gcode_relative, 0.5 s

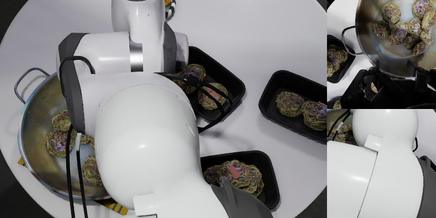R 601 -245 159, -3 5 -100, 98 22 -2, 69. Camera 141 -13 1105, 40 -25 -88, -53 -85 0

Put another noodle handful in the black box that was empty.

G91 G1 X11.3 Y23.3 Z2.7 A0.0 B-0.2 C1.6 S68.5
